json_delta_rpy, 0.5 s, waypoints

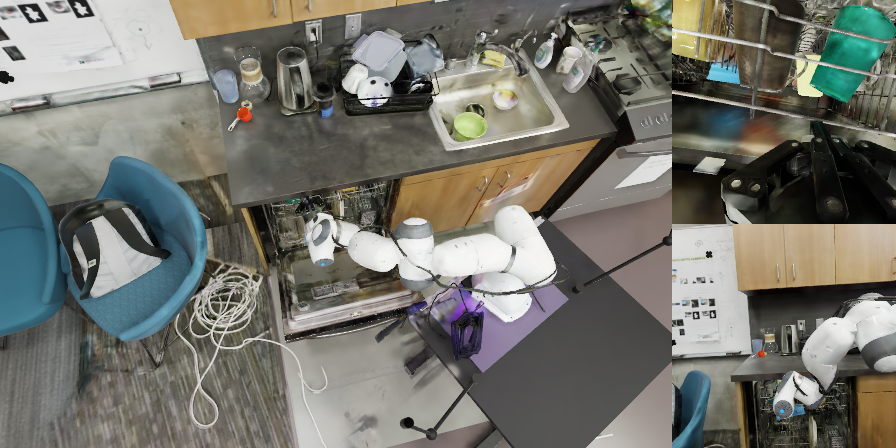R 717 319 -109, 89 -40 -21, 37 91 -17, 0. Camera -90 767 1436, 36 -27 -89, -60 -80 0

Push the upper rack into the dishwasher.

{"arm": {"position": {"x": 18.7, "y": -10.8, "z": -8.6}, "rotation": {"roll": -0.7, "pitch": 2.4, "yaw": 0.4}}}
